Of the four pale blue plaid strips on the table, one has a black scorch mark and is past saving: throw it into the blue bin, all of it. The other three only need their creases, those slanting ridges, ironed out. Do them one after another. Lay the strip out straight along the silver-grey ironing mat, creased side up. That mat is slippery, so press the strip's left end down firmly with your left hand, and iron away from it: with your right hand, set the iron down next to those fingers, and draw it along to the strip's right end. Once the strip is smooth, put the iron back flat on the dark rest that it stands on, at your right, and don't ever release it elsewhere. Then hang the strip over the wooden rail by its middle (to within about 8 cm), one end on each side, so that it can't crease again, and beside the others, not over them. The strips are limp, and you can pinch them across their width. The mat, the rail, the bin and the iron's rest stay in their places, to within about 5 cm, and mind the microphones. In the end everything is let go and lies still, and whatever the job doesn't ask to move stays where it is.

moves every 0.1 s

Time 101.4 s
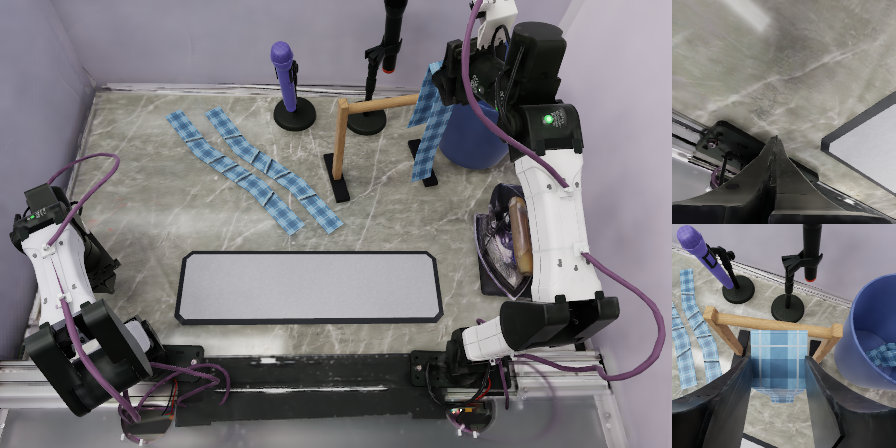C561 R551640405465530589592493538044 L396726341486598512575503566000

R517430517519512509490
R517433522520513509490
R512439526521509509490
R508434535525507509490
R503439541528505509490
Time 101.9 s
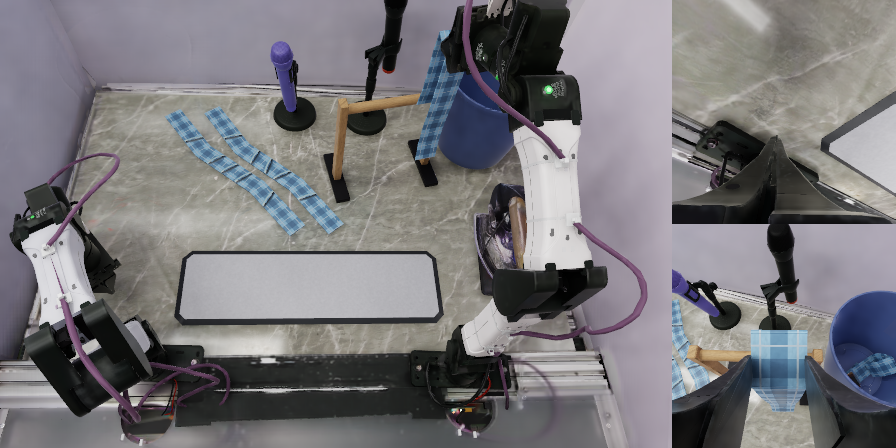C561 R555636417473526593596496529044 L396726341486598512575503566000

R498440542530504509490
R495438541533503509490
R492437541534503509490
R493450534528502507490
R493465528521502505490
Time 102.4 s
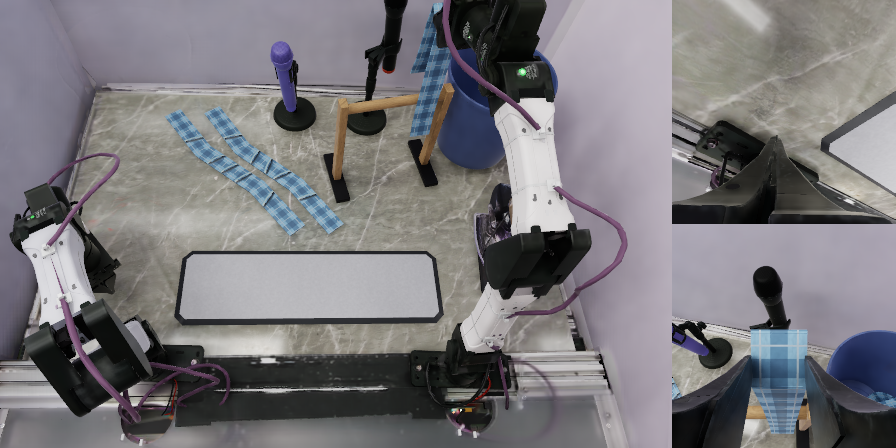C561 R554637435475514596597495525044 L396726341486598512575503566000

R494480516512501504490
R496488507506501502490
R497494502503501501490
R498501499499501500490
R498508500497501499490
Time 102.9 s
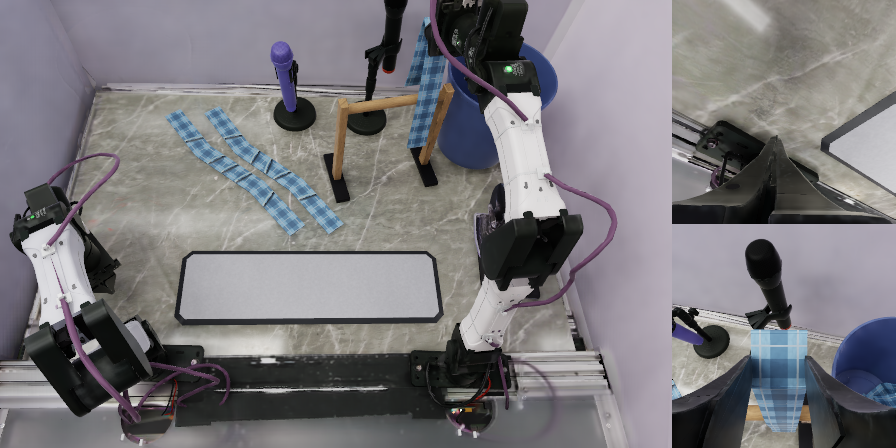C561 R553648438476524594597497526044 L396726341486598512575503566000

R498514501495501499490
R498516502495501498490
R498517503494501497490
R498517504494500497490
R498514505495500497490
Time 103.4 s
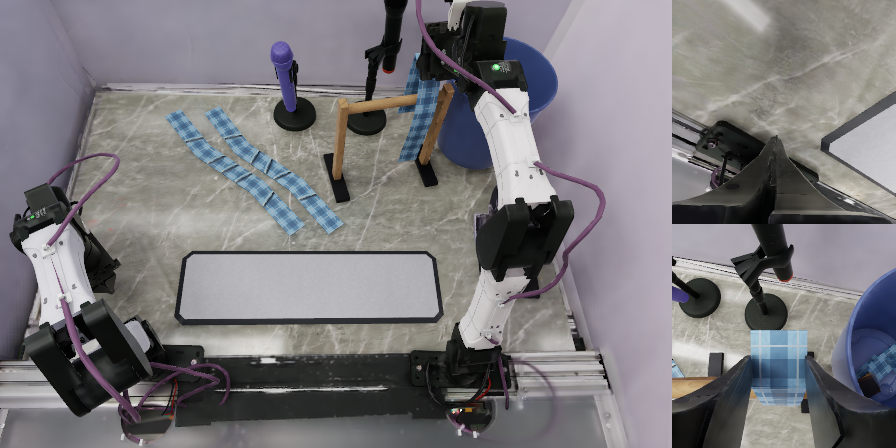C561 R553669437478548585597499526044 L396726341486598512575503566000

R498497506
R498486506505501499490
R497477508508501500490
R496476509508500500490
R496478512508500500490
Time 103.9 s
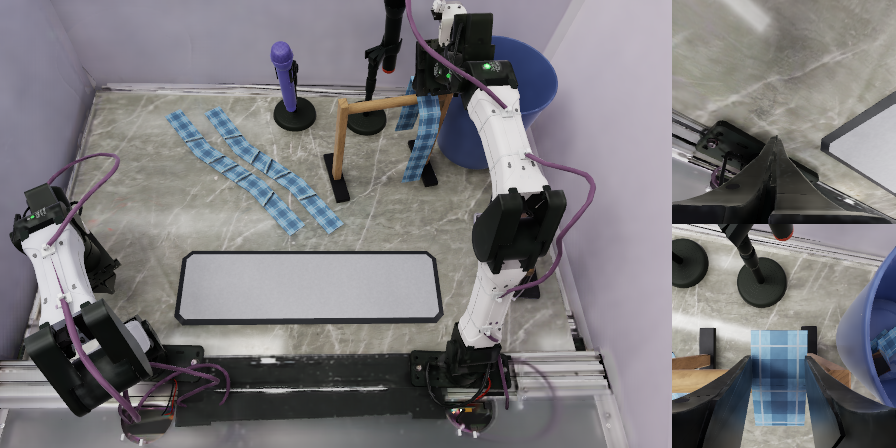C561 R553679436479559578597500526044 L396726341486598512575503566000

R496475512509500500490
R497478512508501500490
R497480512508501500490
R497483512507501500490
R497486512507500500490
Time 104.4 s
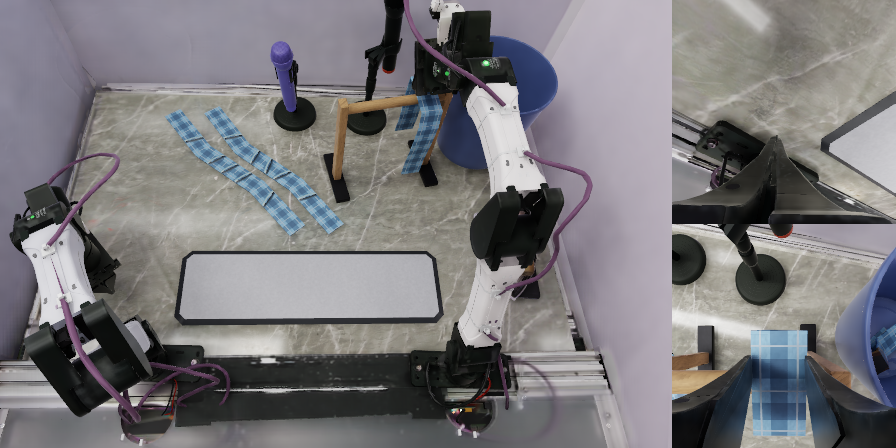C561 R553680436480561577596499526044 L396726341486598512575503566000

R497489512506500500490
R496491512505500500490
R497491512505501501490
R497491512505501501490
R497491511505501501490
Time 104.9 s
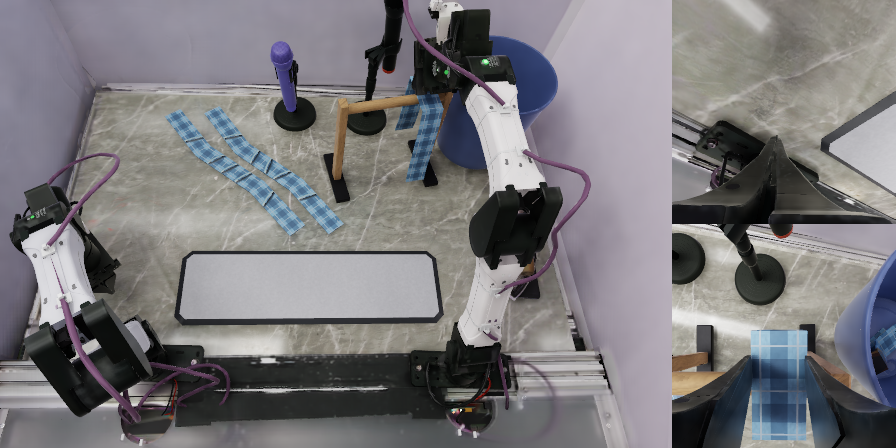C561 R553680437480561577596498527044 L396726341486598512575503566000

R497491511505501501490
R497491511505501501490
R497491510505501501490
R497491510505501501490
R497491509505501501490
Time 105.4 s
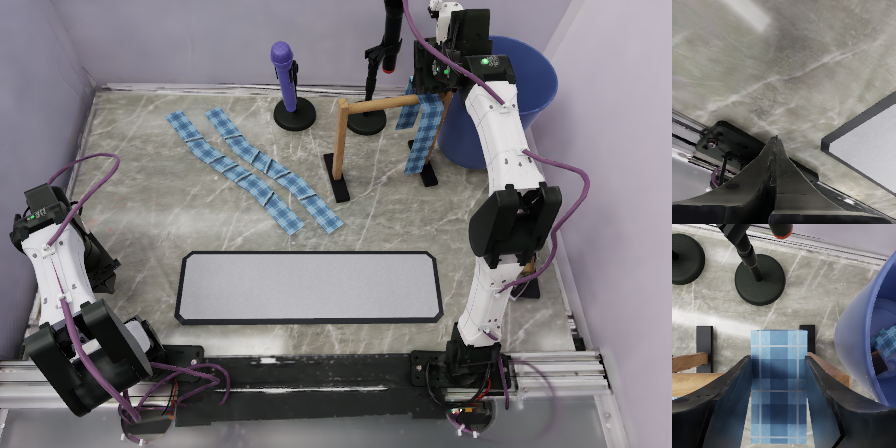C561 R553680437480561577596498527044 L396726341486598512575503566000

R497491509505501501490
R497491509505501501490
R497491509505501501490
R497491509505501501490
R497491509505500501490
R497491509505500501490
R497491509505500502490
R497491509505500502490
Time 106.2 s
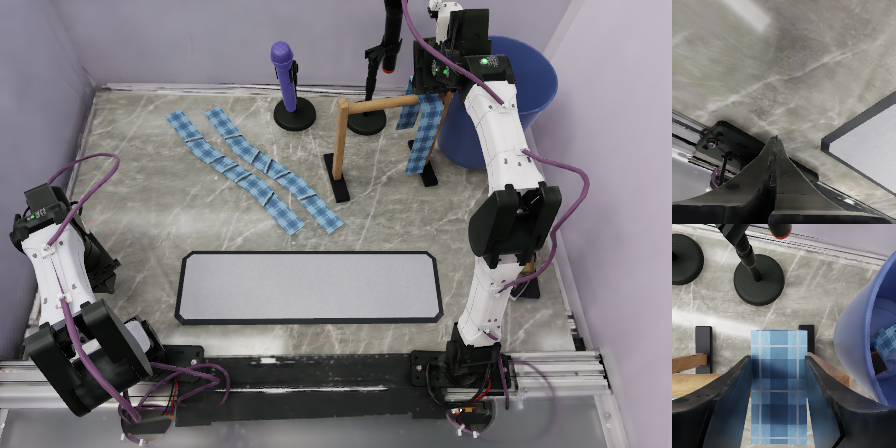C561 R553680437481561577596498526044 L396726341486598512575503566000

R497491509505500502490
R497491509505500502490
R497491508505500502490
R498490505504500501490
R498488502504500501490
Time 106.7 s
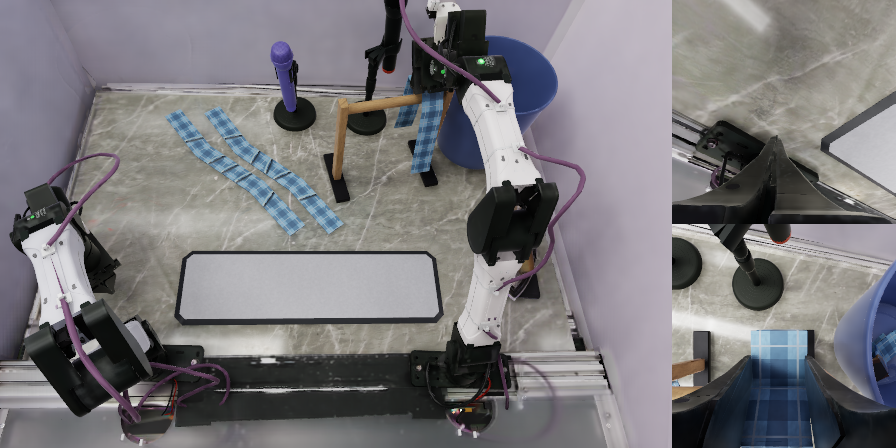C561 R552682439481561577596498526044 L396726341486598512575503566000

R499485500504500501490
R499484499504500501490
R499485499504500501490
R499485499504501501490
R499486499504501501490
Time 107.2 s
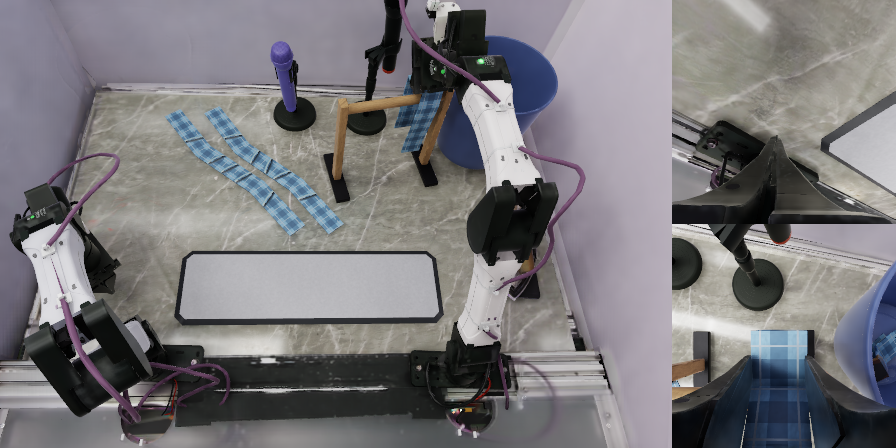C561 R552681439480560577596498526044 L396726341486598512575503566000

R499486499504500501490
R500487499504500501490
R501487499503500501490
R501488499503501501490
R501491500
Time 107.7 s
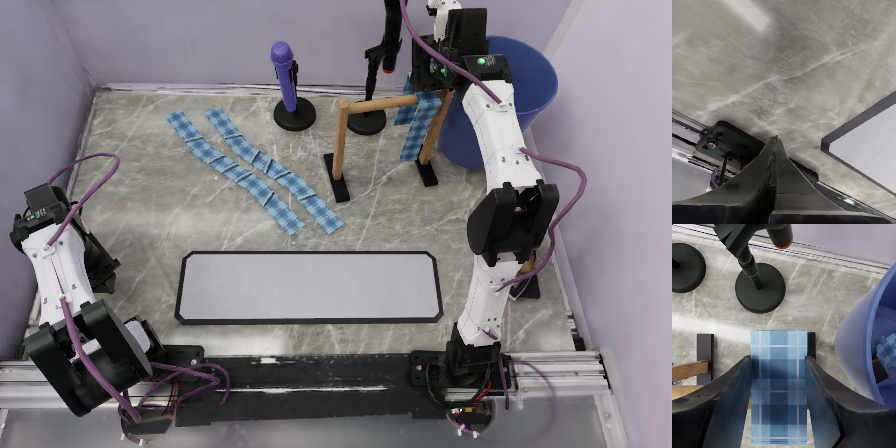C561 R552679439480559578597498526044 L396726341486598512575503566000

R501495500
R501498501
R501501502
R501502502
R501502502
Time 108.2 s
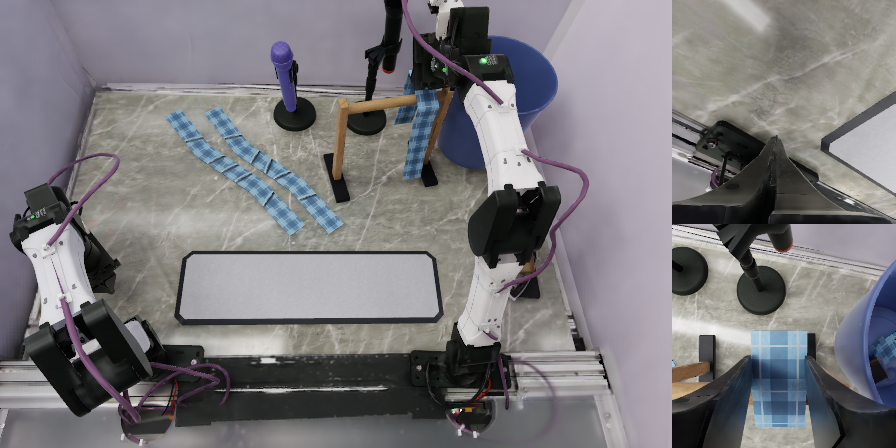C561 R552678439480558579597498526044 L396726341486598512575503566000

R501502502
R501502502
R501502502
R501502501
R500503501
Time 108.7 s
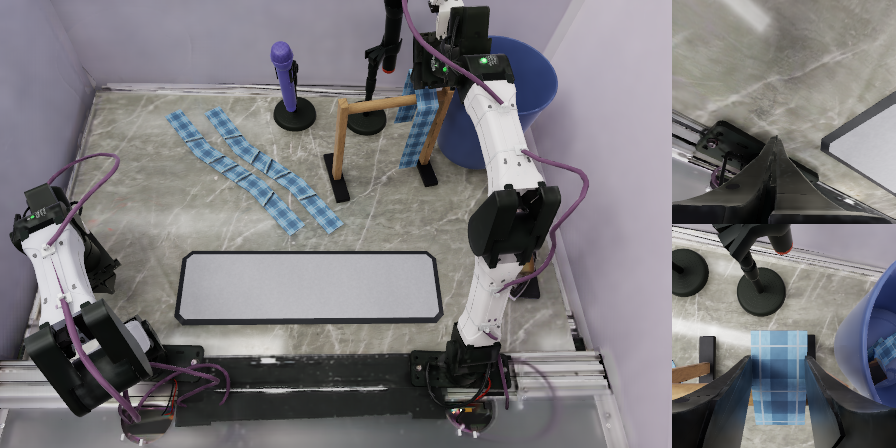C561 R552677439480557579597498526044 L396726341486598512575503566000

R500504501
R500503501
R500503501
R500503501
R500503501
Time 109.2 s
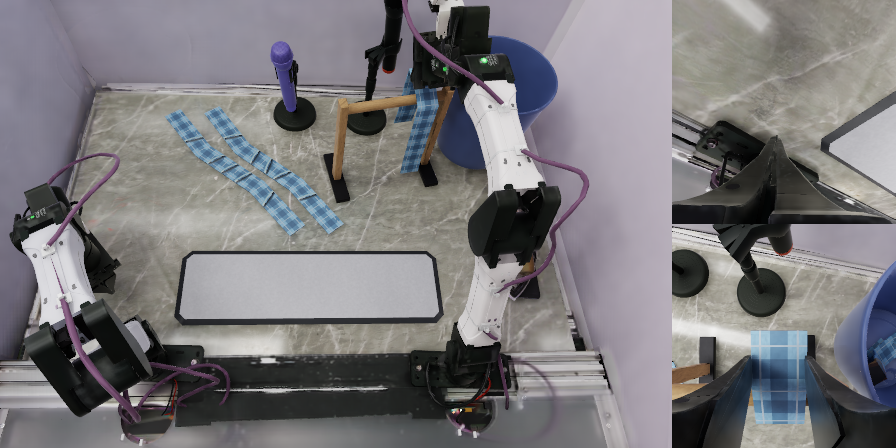C561 R552677439480557580597498526044 L396726341486598512575503566000

R500504501
R500504500
R500505500
R500504500
R500504500
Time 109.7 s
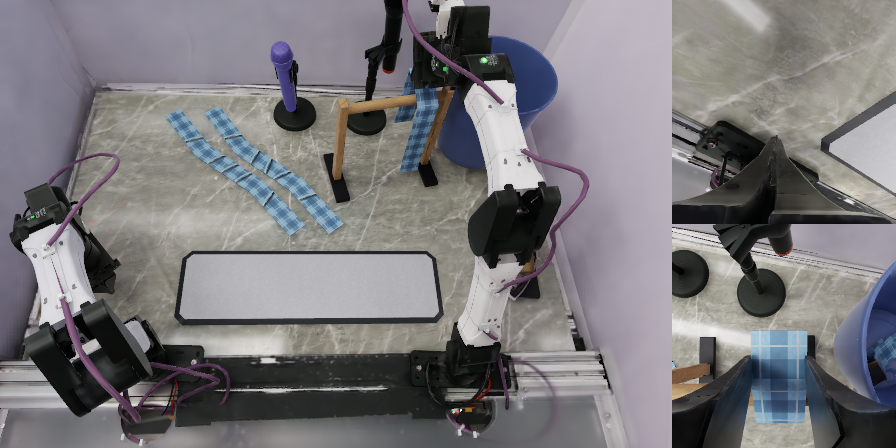C561 R552677439480557580597498526044 L396726341486598512575503566000

R500504500
R500504500
R500504500
R500501500
R500499499
R500495498
R501490496
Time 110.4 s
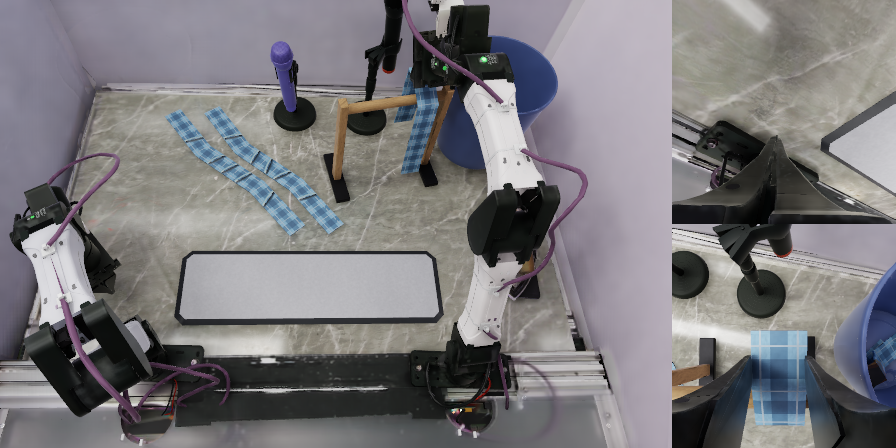C561 R552676440480557580597498526044 L396726341486598512575503566000

R501491495
R501495495
R501501495
R501504496
R501503496
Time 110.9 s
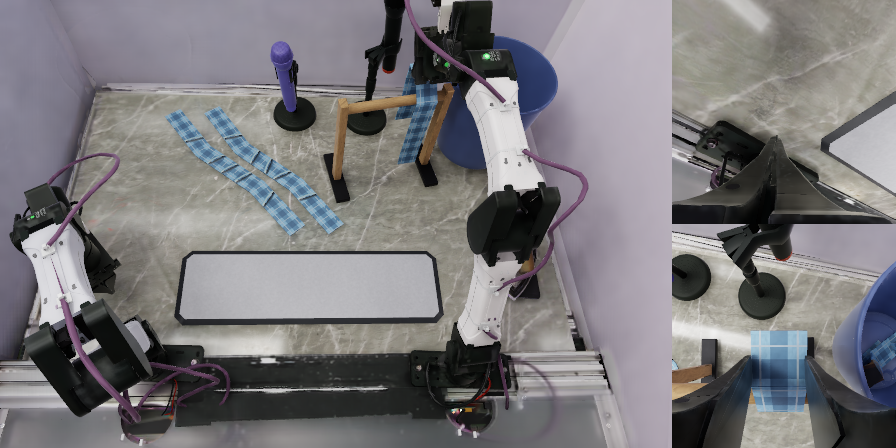C561 R552674439480556580597498526044 L396726341486598512575503566000

R500502497
R500501497
R500500498
hold
hold
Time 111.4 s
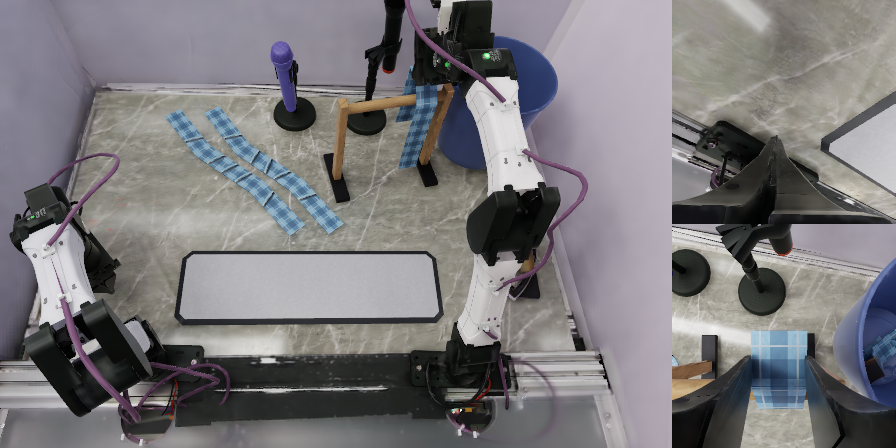C561 R552675438480558579597498526044 L396726341486598512575503566000

hold
hold
hold
hold
hold
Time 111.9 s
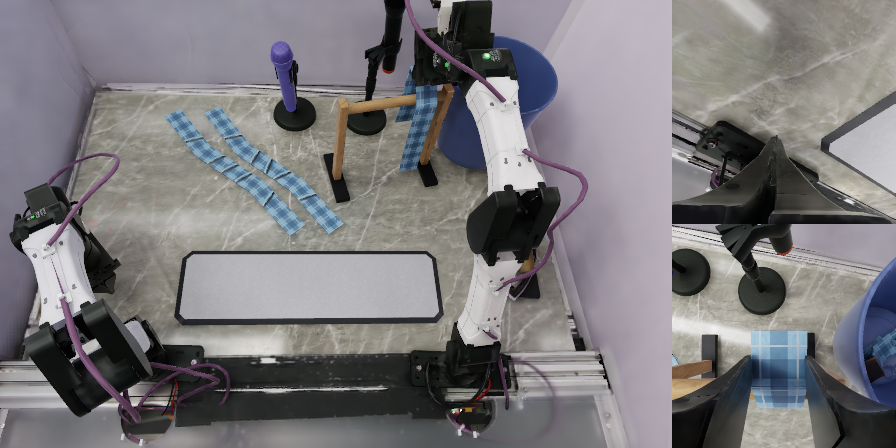C561 R552675438480558579597498526044 L396726341486598512575503566000

hold
hold
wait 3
R500500500501500500523
R500500500501500500523
R500500500500500500520
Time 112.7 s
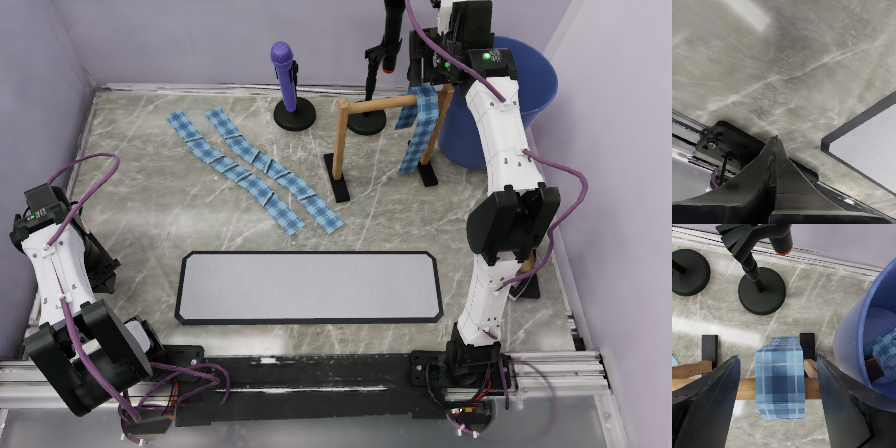C561 R552675438480558579597498526065 L396726341486598512575503566000

hold
hold
hold
hold
R501493495500499499500
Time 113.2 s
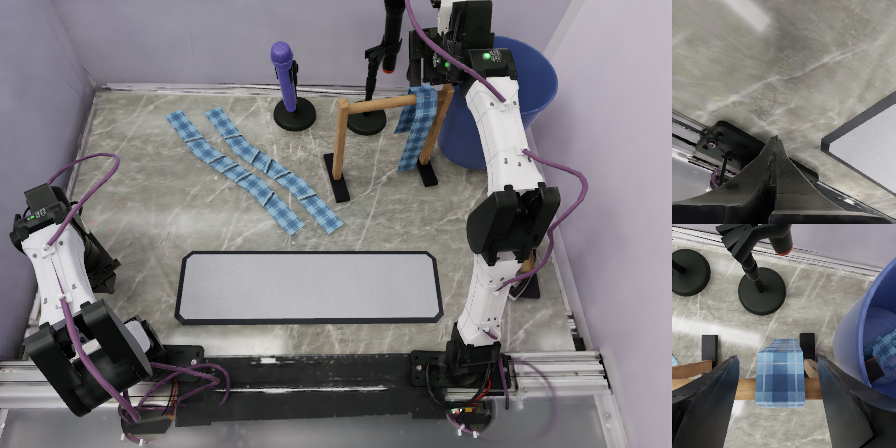C561 R552675438480558579597498526066 L396726341486598512575503566000

R502487490
R503477479499497499500
R503468468499495499500
R497474457499494499500
R491482448499493499500
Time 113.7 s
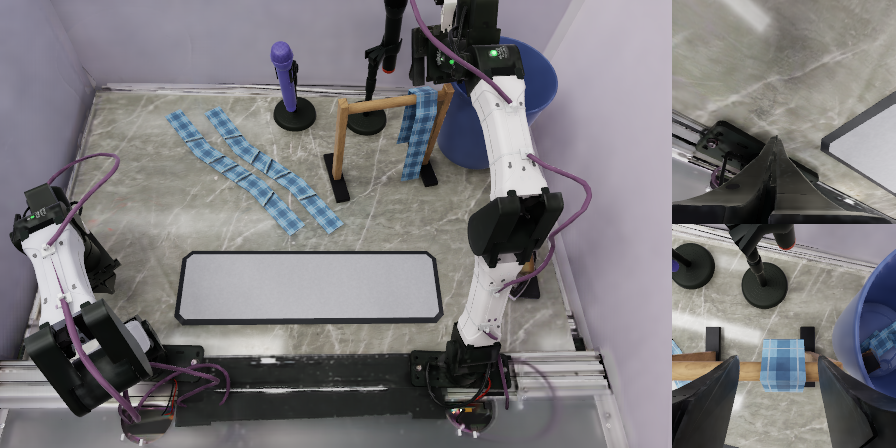C561 R552670433479559578596498528066 L396726341486598512575503566000

R486492444499492499500
R482500447499492498500
R477506454499491499500
R477512458499492499500
R479514461499493499500
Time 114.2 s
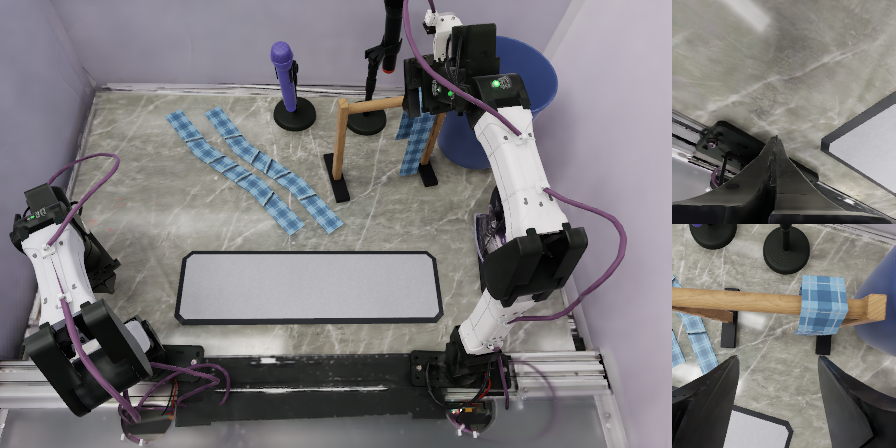C561 R546672414474562574594498535066 L396726341486598512575503566000

R479513461500493499500
R477512464501494499500
R476515467501494499500
R475520472501495499500
R475525477501496499500
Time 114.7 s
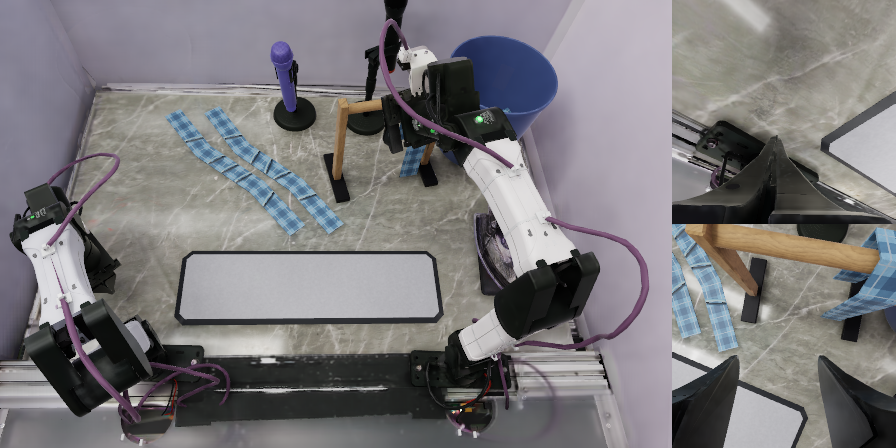C561 R536679400467564569589497545066 L396726341486598512575503566000

R475529483500497500500
R474529488500498500500
R473528493501498500500
R473529495501498500500
R472531495501498500500
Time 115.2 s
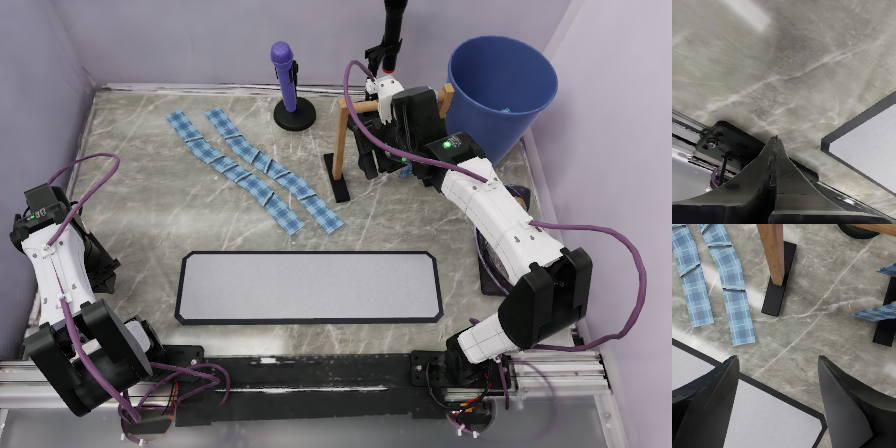C561 R524691395463566566585497552066 L396726341486598512575503566000

R473533496500498500500
R472536497499498500500
R471539498499498500500
R471542498498498499500
R471542497498498499500
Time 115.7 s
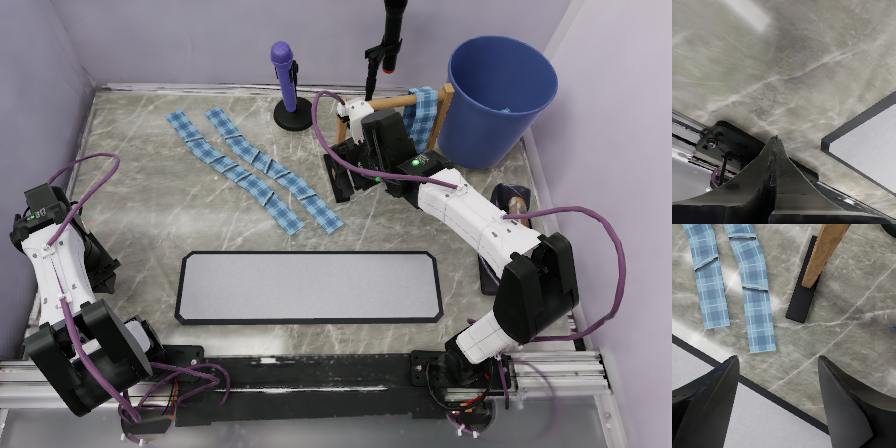C561 R513703393459566563582497557066 L396726341486598512575503566000

R471540497498497499500
R472540496499497499500
R472541495498497499500
R472541495498498499500
R472541495498498499500
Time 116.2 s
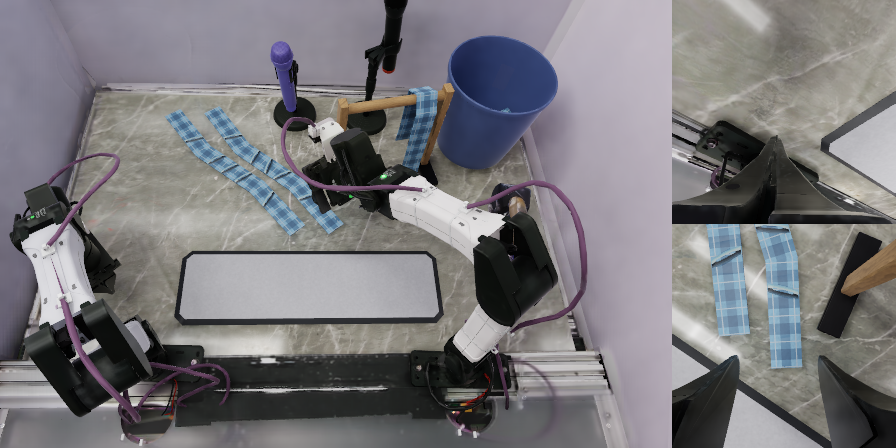C561 R501716391455568558578497563066 L396726341486598512575503566000

R472541495498498499500
R473542494498497499500
R474540494499497499500
R482531495
R485527495499499499500
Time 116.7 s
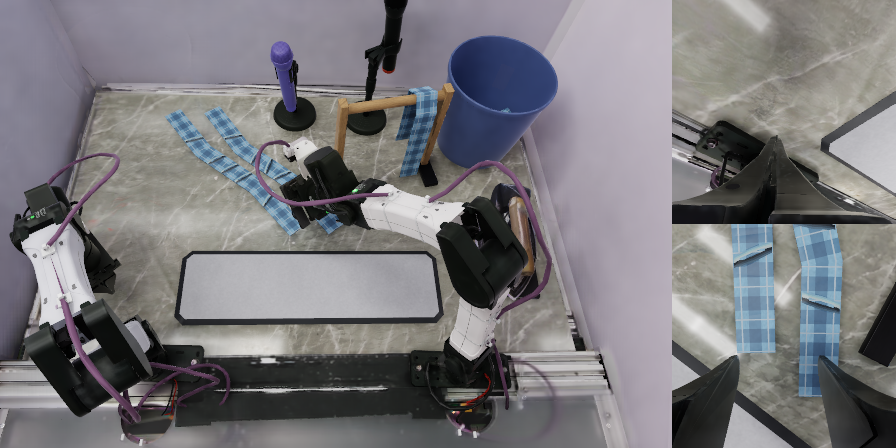C561 R491728389452569554574498568066 L396726341486598512575503566000

R488523496
R488523497499500499500
R489524496
R493519496
R494514498499501499500
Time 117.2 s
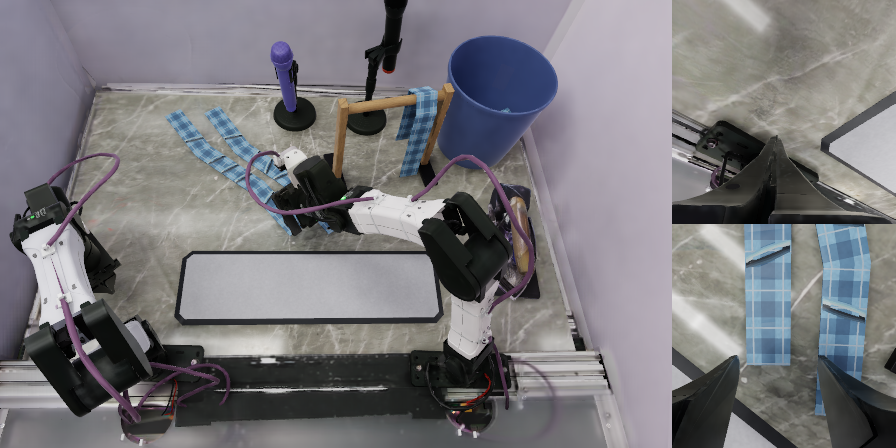C561 R486735388451570553572498569066 L396726341486598512575503566000

R495512498
R495513498499500499500
R494514497
R494513498
R493511498
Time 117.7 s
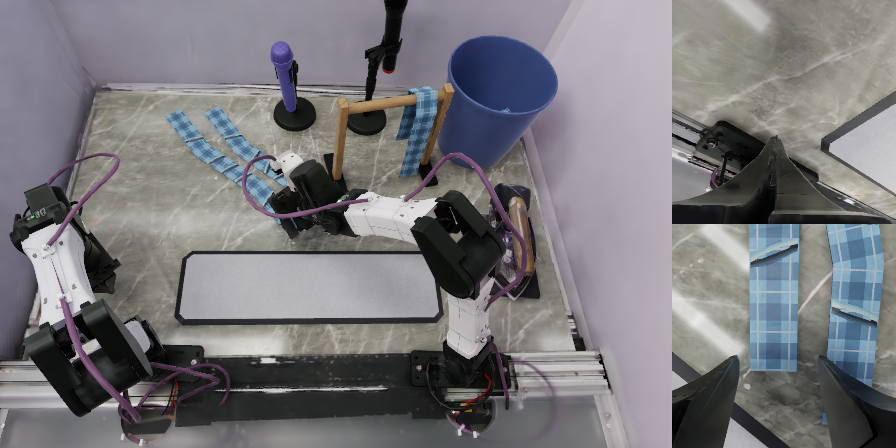C561 R485738388451570552572498570066 L396726341486598512575503566000

R495508498
R496506499
R498503500
R498503500
R499504500
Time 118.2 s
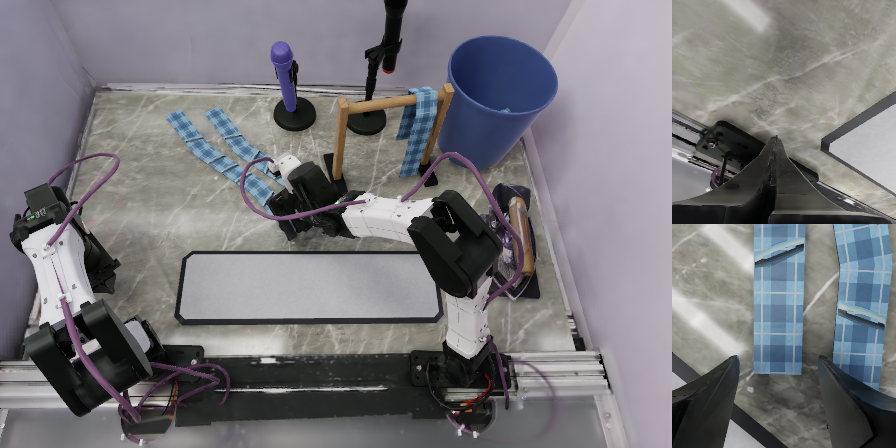C561 R484738388451570551571498570066 L396726341486598512575503566000

R499504500
R499503500
R499502500
hold
hold
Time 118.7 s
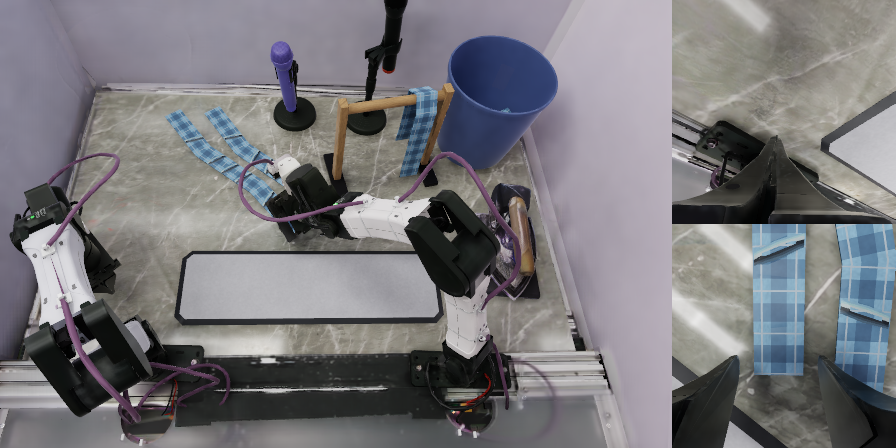C561 R484740387452571552572498569066 L396726341486598512575503566000

R500498501
R499498501
hold
hold
hold
hold
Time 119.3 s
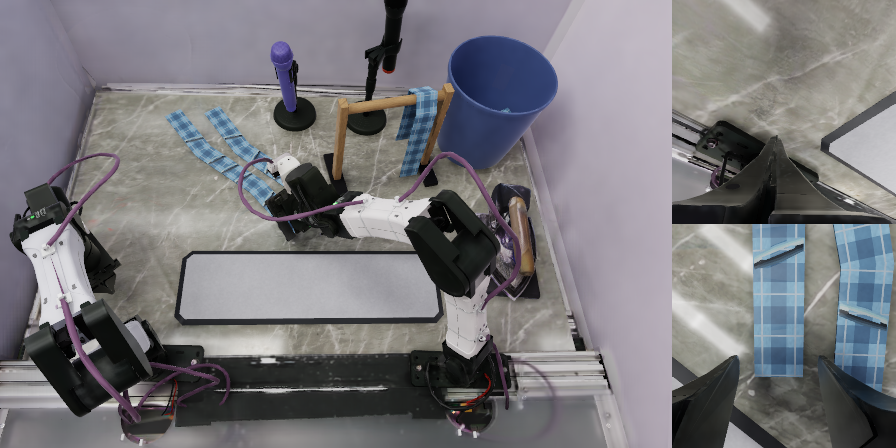C561 R483739388452570552572498569066 L396726341486598512575503566000

hold
R500506499499501499500
R500510499499502499500
R500511499
R500511499
R500509500
R500509500
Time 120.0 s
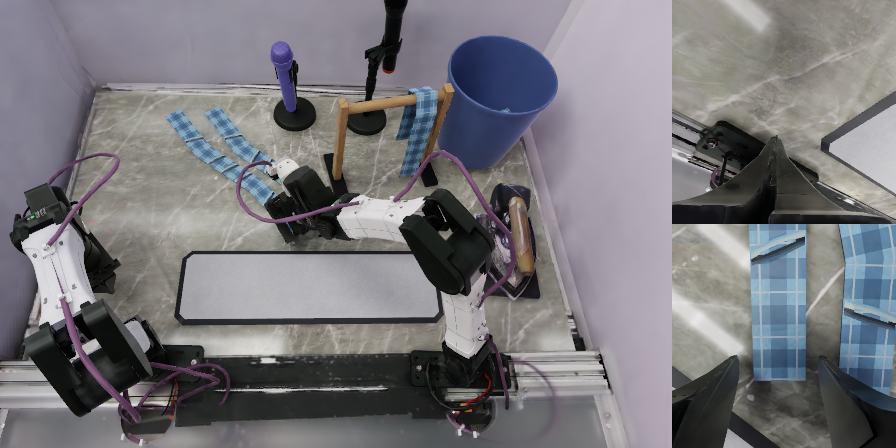C561 R483742388453571552573498568066 L396726341486598512575503566000

R501511499
R502514498
R503513497
R504511496
R505510495
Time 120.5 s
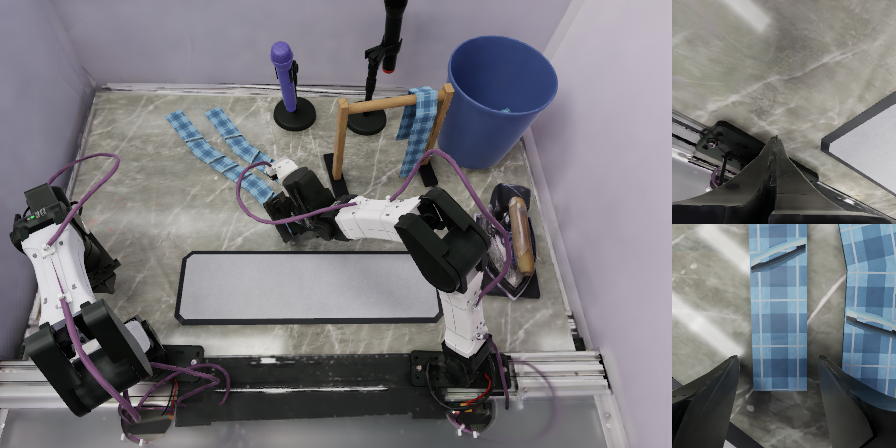C561 R482743389452570553573498568066 L396726341486598512575503566000

R505509495
R506510495
R506510494
R506510494
R505508495
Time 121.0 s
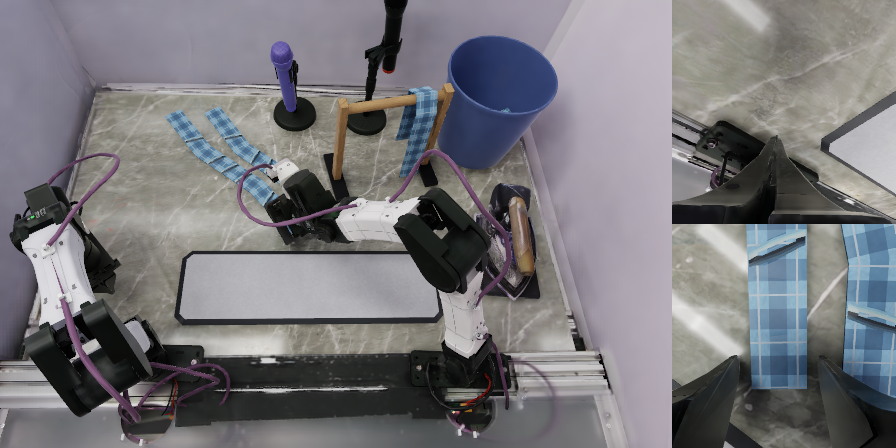C561 R483745388453570553573498568066 L396726341486598512575503566000

R503504498
R503504497
R503504497
R503504497
R503504497
R503504497
R503504497
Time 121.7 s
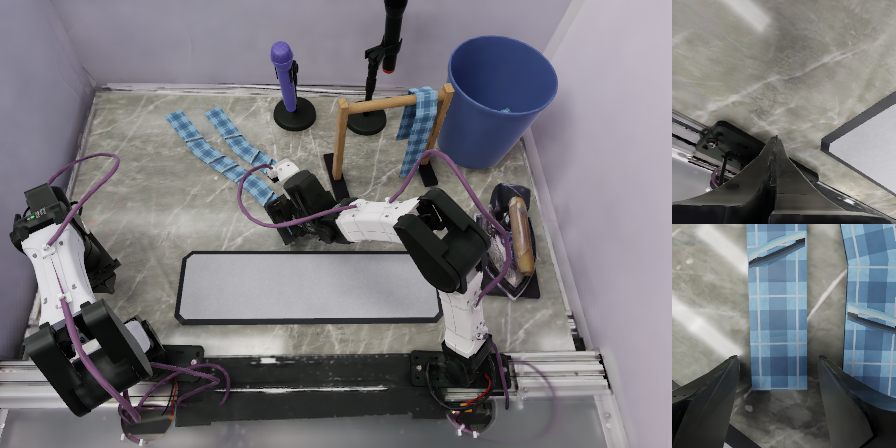C561 R482745388452570554574498568066 L396726341486598512575503566000

R503504497499500499462
R503504497499500499462
R502504497498500499472
R502504496498499499485
R502504496498499499485
R502504496498499499485
R502504497
R502504496
R502503497
R502504497
R502504497
R502504497
R502504497
R502504497
R502494496499498500490
R501484496500496502490
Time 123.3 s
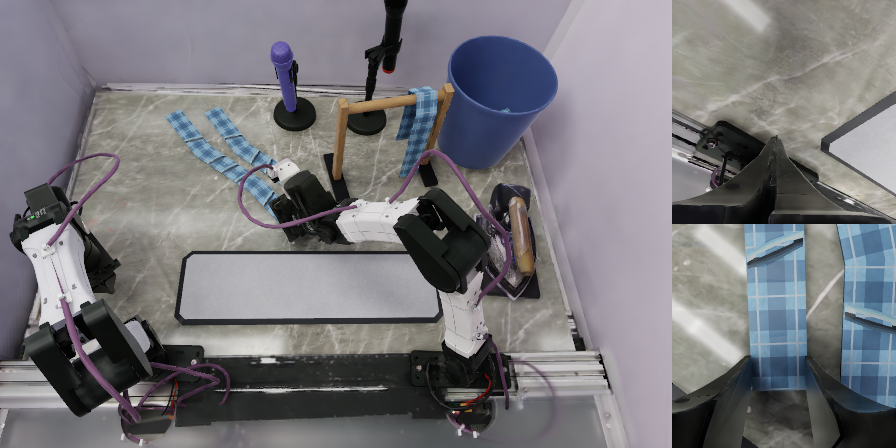C561 R483745389453569555574497567044 L396726341486598512575503566000

R496462492501493506490
R491439488503489509490
R479419483506486513490
R478424492508488513490
R471420490510487515490
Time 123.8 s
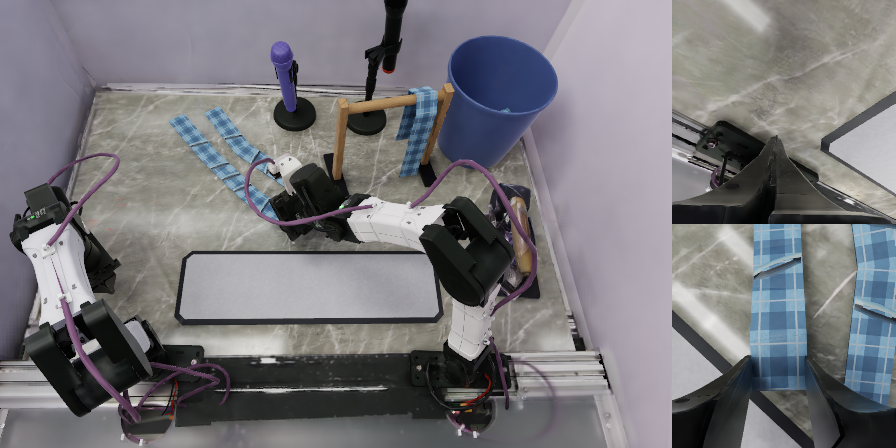C561 R482732383444567549568503573044 L396726341486598512575503566000

R465420486510486515490
R469431490510488513490
R463416488512487517490
R472426496512491515490
R467417492512489516490
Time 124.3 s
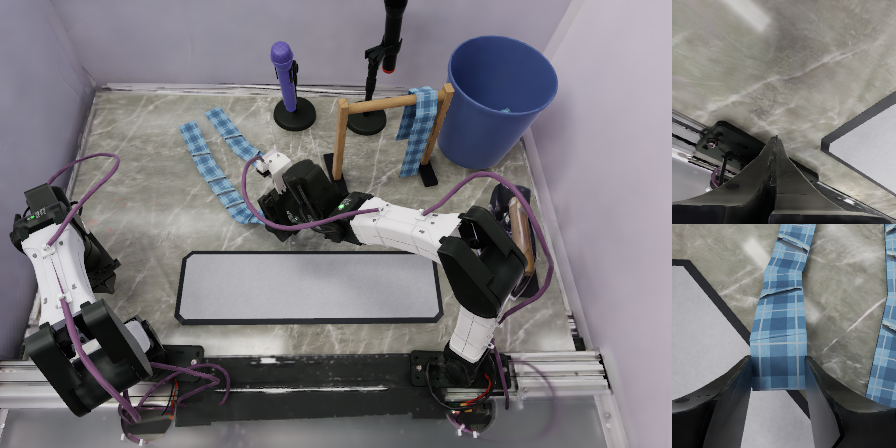C561 R474720376434561544559507580044 L396726341486598512575503566000

R473428495511491514490
R468417490512489517490
R475427493511491515490
R470415488512490517490
R475424492511492515490
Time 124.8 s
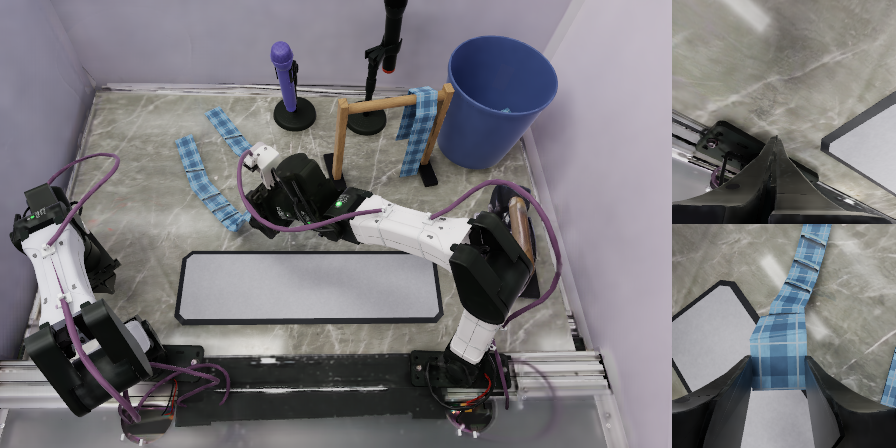C561 R467708372426554540552509585044 L396726341486598512575503566000

R470413487512489518490
R478424491511491516490
R473414486512490518490
R479424489511492516490
R473411483512489518490
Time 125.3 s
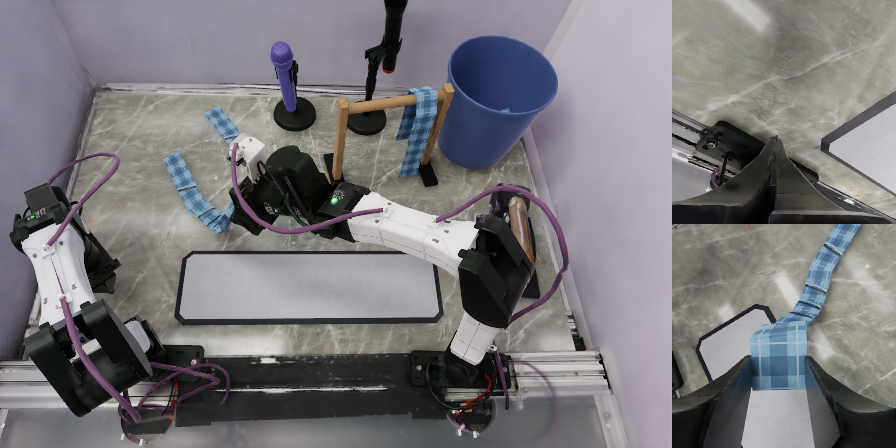C561 R459696367418546535544510589044 L396726341486598512575503566000

R480422488511491516490
R476410484512490518490
R482424488511492516490
R477414482511490518490
R483428486510492515490
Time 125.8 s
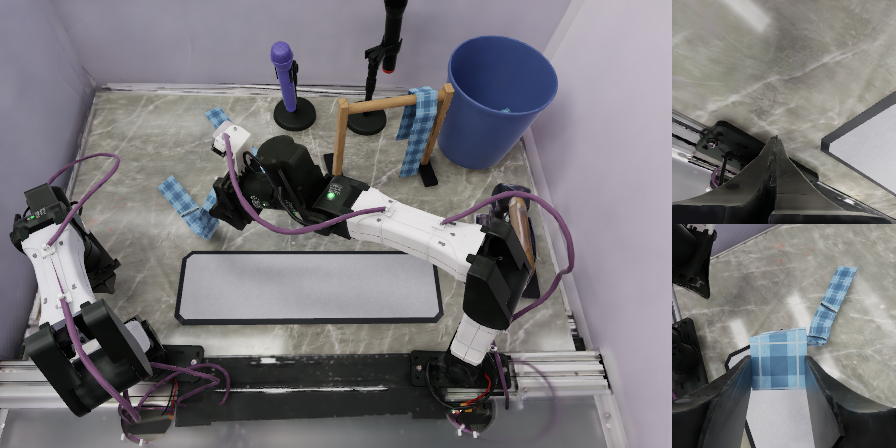C561 R452681362411536530535510593044 L396726341486598512575503566000

R479419483511490517490
R475415480511488519490
R480428484510489516490
R478428482511488517490
R478432481510487517490
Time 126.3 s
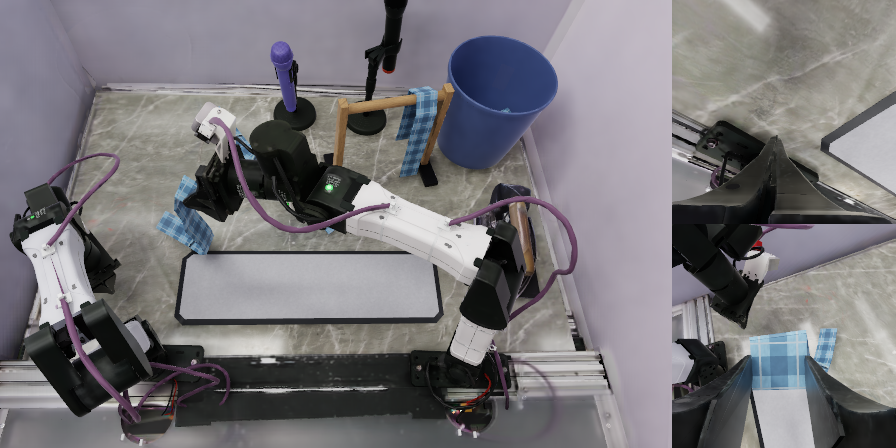C561 R445664356405523522524509597044 L396726341486598512575503566000

R475426479511486519490
R474420476512484521490
R483432481511488519490
R485430482512488520490
R485429481512488521490
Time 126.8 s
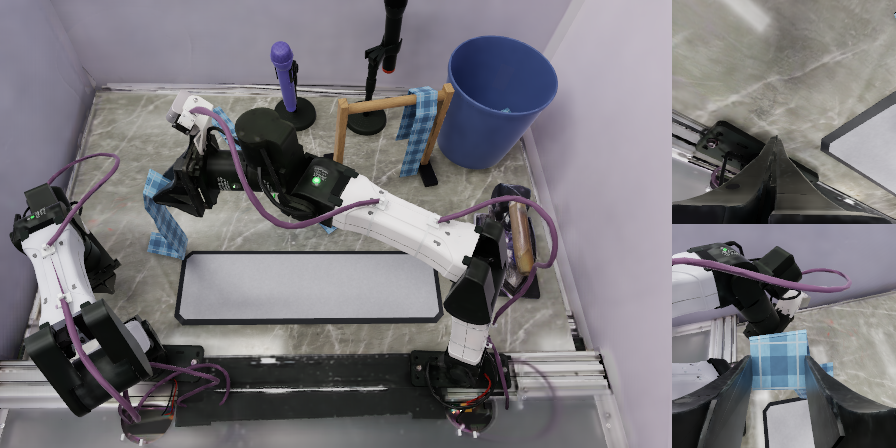C561 R437652351401512509510507599044 L396726341486598512575503566000

R490430480512488520490
R499434477512488519490
R516456482511491514490
R528471489510494510490
R539483493510496507490
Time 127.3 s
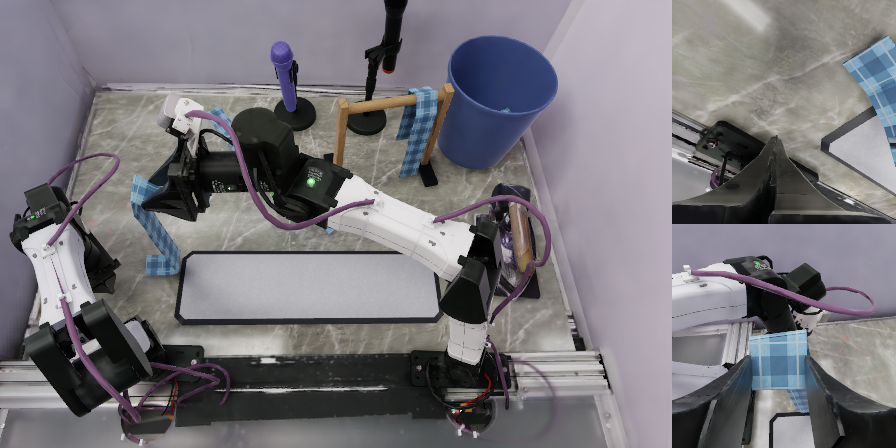C561 R436651345400508499499506600044 L396726341486598512575503566000

R544483495510497506490
R546479500511498507490
R544479501511498507490
R542484499511498506490
R540489499511498505490
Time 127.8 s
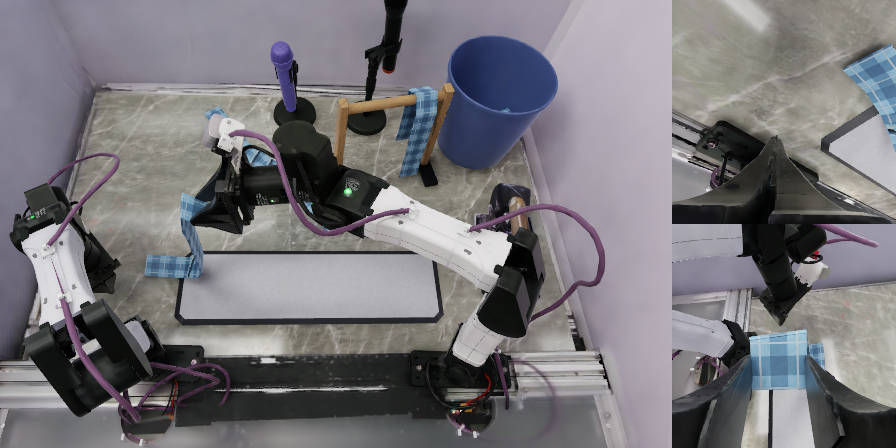C561 R451661345401516498499506600044 L396726341486598512575503566000

R538493499510497504490
R538494500510497504490
R537496501510497503490
R538498501510497502490
R537500500510497502490
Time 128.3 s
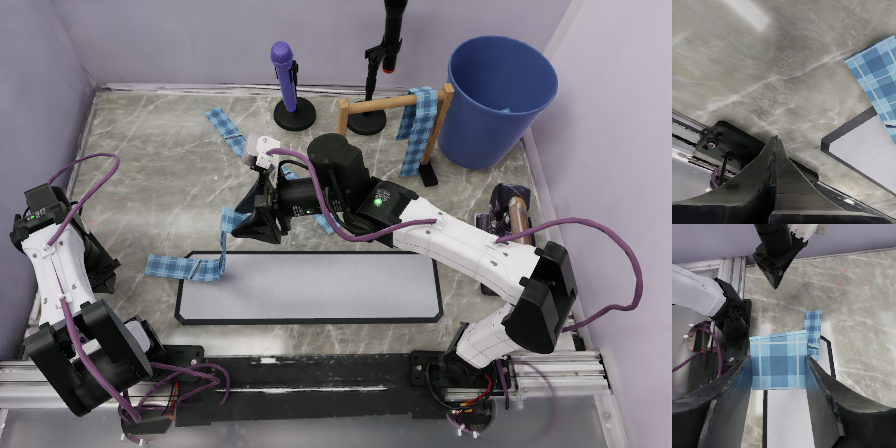C561 R464671346403523498499505600044 L396726341486598512575503566000

R537503500509497501490
R537505499509497500490
R536506499509496499490
R536507499509496499490
R535509500508496499490
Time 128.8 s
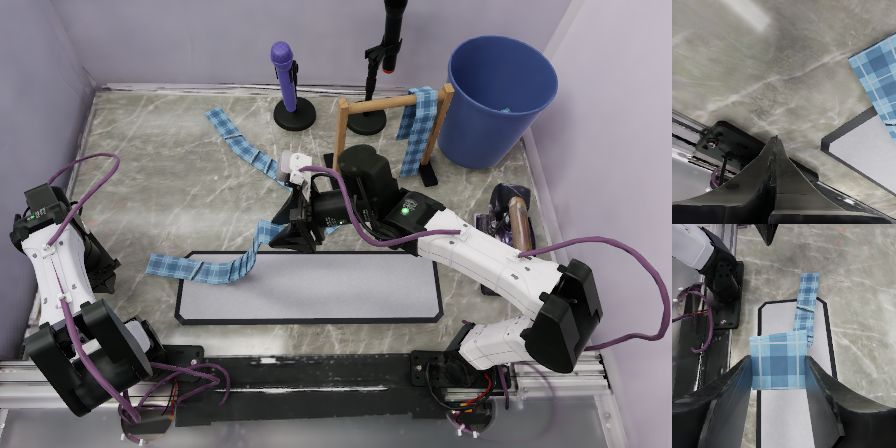C561 R478682346405531498500505600044 L396726341486598512575503566000

R535511500508496498490
R534511500508495498490
R534512499508495498490
R534513499508495498490
R534514498508495498490
